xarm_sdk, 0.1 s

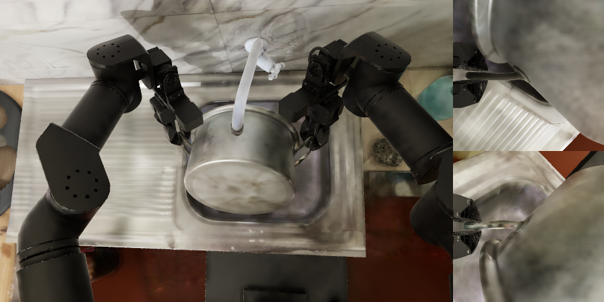R 430 -90 177, -54 7 -84, 61 72 -33, 9. L 444 253 180, -47 4 -88, -54 77 33, 9. Camera 297 6 1008, 14 15 -98, 2 -99 -14
right.set_servo_cartesian([429.9, -89.9, 177.1, -158.7, -25.4, 130.2])
right.set_gripper_position(82)
left.set_servo_cartesian([443.5, 253.3, 180.2, 159.7, -19.7, -137.7])
left.set_gripper_position(81)

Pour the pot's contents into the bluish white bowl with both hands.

right.set_servo_cartesian([432.0, -88.4, 178.1, -158.7, -25.4, 130.3])
right.set_gripper_position(0)
left.set_servo_cartesian([447.4, 254.1, 180.4, 159.3, -19.6, -137.0])
left.set_gripper_position(0)
